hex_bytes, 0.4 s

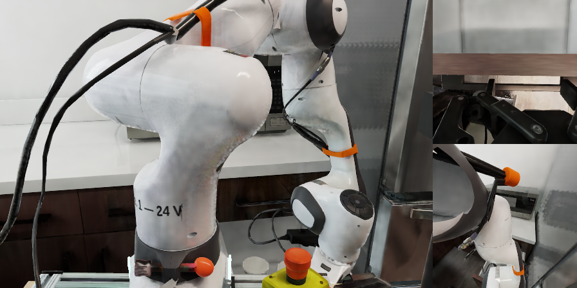R 233 685 713, -13 96 23, 99 10 14, 88. Camera 443, 0 34 94, 100 1 0

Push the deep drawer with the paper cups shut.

9C67E588B7E58D27EC000
